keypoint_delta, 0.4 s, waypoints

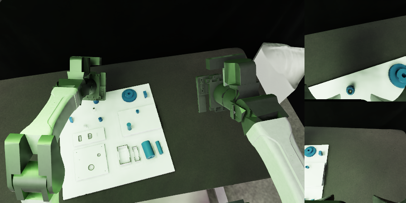R 179 606 361, -14 69 71, 98 0 19, 74. L -219 760 473, 4 79 61, 100 0 -5, 57. Camera 827, 0 86 51, 100 0 0

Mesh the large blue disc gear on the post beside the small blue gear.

R500500500 L559488499512490503523490519
